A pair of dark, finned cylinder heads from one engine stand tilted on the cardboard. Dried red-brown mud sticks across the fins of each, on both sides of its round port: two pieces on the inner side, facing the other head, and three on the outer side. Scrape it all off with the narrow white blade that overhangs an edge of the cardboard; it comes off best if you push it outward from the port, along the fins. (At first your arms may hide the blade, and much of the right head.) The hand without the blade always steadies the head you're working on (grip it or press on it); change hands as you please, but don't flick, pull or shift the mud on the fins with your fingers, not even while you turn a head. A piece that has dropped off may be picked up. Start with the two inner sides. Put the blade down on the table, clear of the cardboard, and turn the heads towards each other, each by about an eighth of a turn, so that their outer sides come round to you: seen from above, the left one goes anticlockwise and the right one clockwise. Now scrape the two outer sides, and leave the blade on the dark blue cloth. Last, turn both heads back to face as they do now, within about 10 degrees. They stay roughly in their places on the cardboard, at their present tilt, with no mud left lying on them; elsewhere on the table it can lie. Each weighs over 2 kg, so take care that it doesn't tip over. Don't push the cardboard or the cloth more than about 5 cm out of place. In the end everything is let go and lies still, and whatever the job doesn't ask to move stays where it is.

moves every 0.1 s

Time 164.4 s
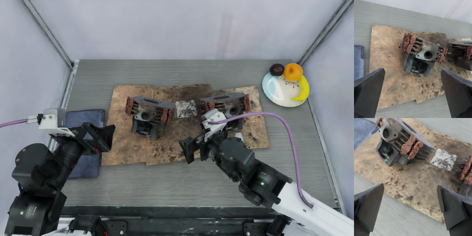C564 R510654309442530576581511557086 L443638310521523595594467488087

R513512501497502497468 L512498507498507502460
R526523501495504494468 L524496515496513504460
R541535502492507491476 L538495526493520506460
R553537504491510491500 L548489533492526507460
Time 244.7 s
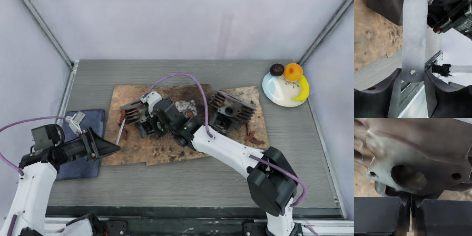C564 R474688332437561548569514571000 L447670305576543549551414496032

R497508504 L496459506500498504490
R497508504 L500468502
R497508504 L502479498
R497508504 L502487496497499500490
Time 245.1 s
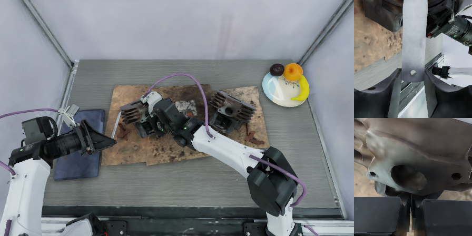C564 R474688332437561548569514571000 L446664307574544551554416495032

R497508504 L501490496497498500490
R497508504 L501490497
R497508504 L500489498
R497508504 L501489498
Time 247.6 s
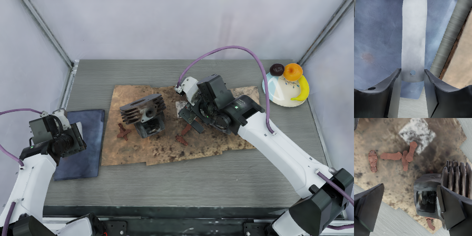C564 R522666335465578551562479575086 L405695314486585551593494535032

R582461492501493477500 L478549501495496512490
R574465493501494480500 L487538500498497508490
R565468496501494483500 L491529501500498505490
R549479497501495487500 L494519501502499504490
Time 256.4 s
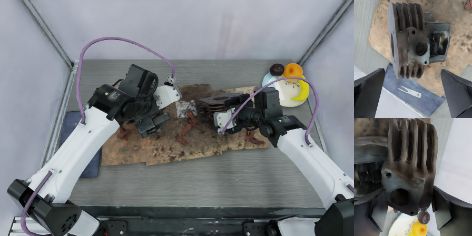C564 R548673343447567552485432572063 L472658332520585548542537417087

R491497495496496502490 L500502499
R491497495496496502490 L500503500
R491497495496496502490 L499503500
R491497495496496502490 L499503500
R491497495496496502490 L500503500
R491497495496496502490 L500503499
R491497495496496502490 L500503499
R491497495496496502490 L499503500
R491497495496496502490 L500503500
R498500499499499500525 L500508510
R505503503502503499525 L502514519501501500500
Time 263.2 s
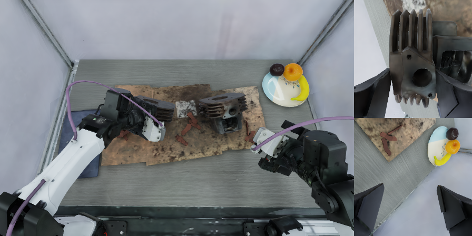C564 R578651301487568572541437566086 L473672336556570545473566430074

L497502499500498501524
L496501497498496499500
L491494492498496498500
L486489487497496498500
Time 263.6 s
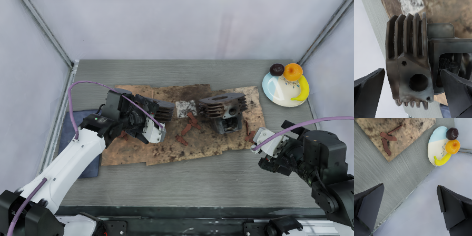C564 R578651302487568572541437566086 L473673335556571543470566431087

L480481483497495498500
L476471479498494498500
L464464475498486498500
L455464471497479498500
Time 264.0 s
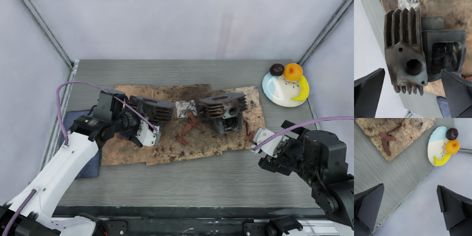C564 R578650302487568572541437566086 L469668331555572543470565430087

L448470464495470498500
L441478460494462498500
L437486455493456498500
L434496450492452497500
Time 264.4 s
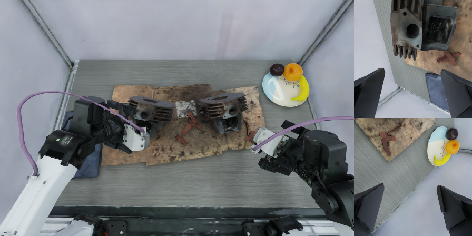C564 R578650302487568572541437566086 L456656321544570556488566426087

L436501449492451495500
L439501451494452494500
L447498458497457492500
L454497464500461492500
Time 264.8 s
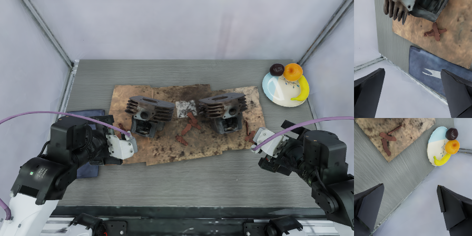C564 R578650302487568572541437566086 L443652308527569567515566426087

L464500473500468492500
L471502480500474493500
L479507488499480494500
L483509493498484496500
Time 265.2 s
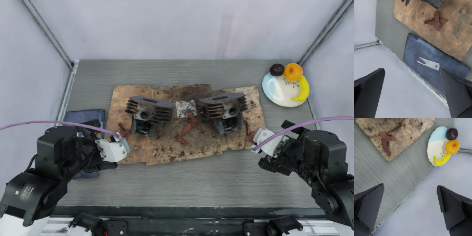C564 R578650302487568572541437566086 L439649304520567572527567430087

L486509495498486496500
L487509495499487497500
L488508496499488497500
L488508497499488497500
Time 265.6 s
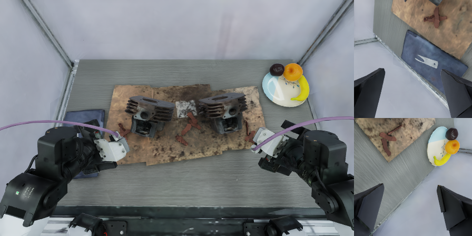C564 R578650302487568572541437566086 L437650303517568572530566431087

L490506497500490497500
L493503498500492497500
L497500499501495497500
L500498501502498498500
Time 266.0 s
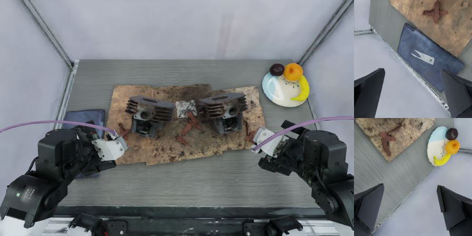C564 R578650302487568572541437566086 L435652302513568572537564433087

L501499502
L501499502
L501498503
L501498503
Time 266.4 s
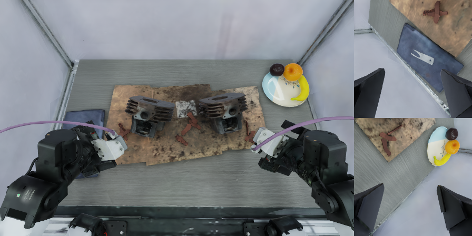C564 R578650302487568572541437566086 L435652302512568573538564434087

L501498502
L501499501
hold
hold
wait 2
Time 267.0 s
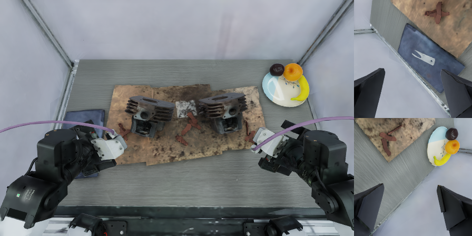C564 R578650302487568572541437566086 L435651303512567573538565434087

hold
hold
hold
hold
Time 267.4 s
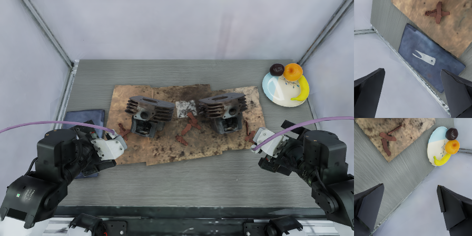C564 R578650302487568572541437566086 L435651303512567573537565434087

hold
hold
hold
hold
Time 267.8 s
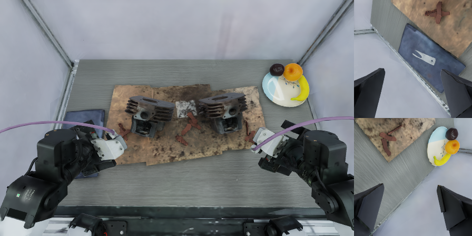C564 R578650302487568572541437566086 L435651303512567573537565434087

done
